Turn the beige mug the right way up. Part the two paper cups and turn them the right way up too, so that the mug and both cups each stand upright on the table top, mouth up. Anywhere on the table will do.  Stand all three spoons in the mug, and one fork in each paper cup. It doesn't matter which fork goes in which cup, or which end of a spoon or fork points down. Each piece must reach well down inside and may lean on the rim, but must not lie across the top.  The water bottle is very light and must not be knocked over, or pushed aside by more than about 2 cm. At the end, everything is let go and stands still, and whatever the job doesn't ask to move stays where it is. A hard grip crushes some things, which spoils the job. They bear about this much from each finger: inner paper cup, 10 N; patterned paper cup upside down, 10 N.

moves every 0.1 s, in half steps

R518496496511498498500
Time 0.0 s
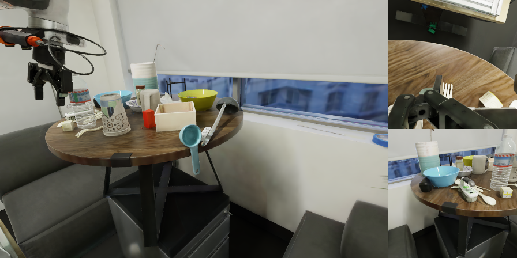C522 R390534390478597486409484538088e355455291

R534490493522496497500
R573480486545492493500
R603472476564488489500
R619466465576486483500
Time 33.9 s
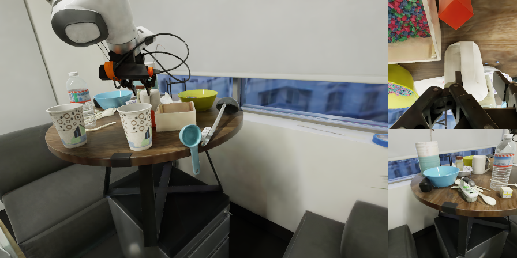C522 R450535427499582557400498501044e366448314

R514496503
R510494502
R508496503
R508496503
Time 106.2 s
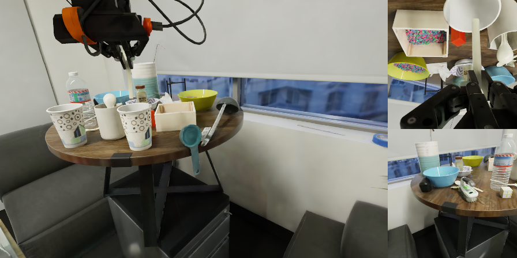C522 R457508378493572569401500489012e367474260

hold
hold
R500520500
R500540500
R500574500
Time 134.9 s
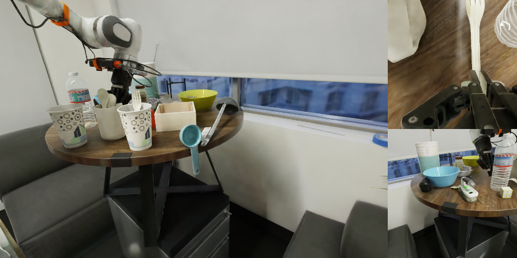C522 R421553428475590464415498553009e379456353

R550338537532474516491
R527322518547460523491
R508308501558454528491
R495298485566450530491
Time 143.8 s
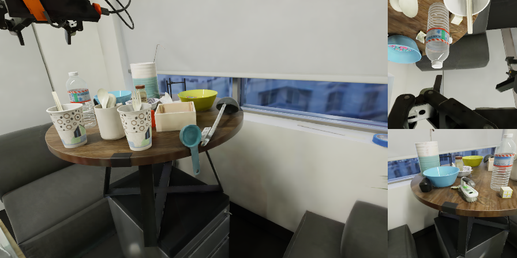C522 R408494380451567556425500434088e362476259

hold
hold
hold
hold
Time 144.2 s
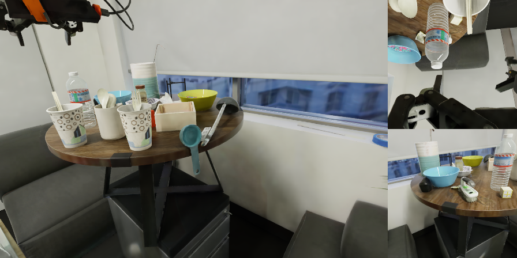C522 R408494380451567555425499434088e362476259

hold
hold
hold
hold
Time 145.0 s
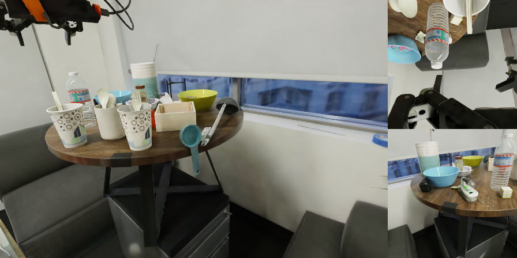C522 R408494380451567556425499434088e362477258

done
